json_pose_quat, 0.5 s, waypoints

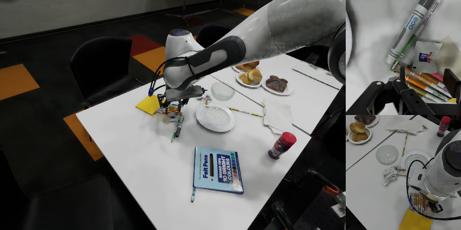R 711 148 34, -2 -2 -100, 34 94 -2, 58. Camera 256 525 603, 54 -45 -71, -57 -82 9
{"arm": {"position": [0.711, 0.148, 0.034], "rotation": [0.010, -0.174, -0.985, 0.010], "gripper": 0.058}}

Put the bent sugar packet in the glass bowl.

{"arm": {"position": [0.709, 0.149, 0.021], "rotation": [0.001, -0.175, -0.985, 0.004]}}
